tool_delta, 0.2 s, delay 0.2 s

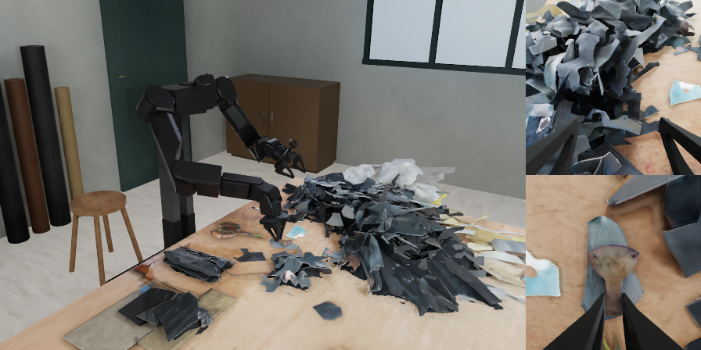R 56 805 1532, 19 98 -2, -53 8 -84, 17. L 150 665 1849, 65 53 -54, -64 2 -76, 82. Camera 835, 0 34 94, 100 0 0

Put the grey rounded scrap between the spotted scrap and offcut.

R494497510501498500495 L492412468509504493501
